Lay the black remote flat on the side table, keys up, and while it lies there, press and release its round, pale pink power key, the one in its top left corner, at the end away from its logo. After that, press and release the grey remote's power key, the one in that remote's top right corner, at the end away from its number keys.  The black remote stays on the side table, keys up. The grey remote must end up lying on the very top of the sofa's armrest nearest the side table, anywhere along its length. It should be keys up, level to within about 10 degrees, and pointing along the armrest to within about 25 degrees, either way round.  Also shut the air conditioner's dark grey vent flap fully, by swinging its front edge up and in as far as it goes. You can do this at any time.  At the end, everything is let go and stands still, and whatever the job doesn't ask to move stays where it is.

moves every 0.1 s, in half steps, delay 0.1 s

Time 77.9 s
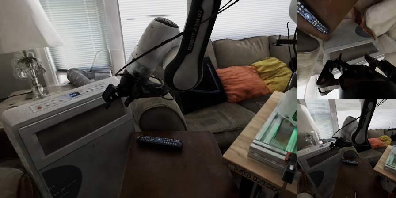C526 R464574387445582516434468432089e564442360

hold
hold
hold
hold
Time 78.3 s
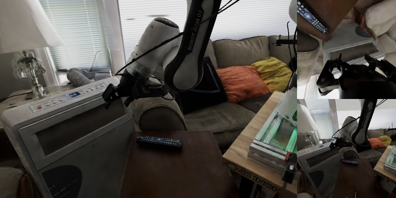C526 R464574387445582516434468432089e564442360

hold
hold
hold
hold
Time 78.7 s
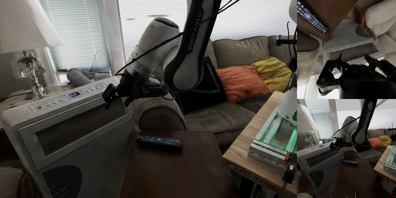C526 R464574387445582516434468432089e564442360

done
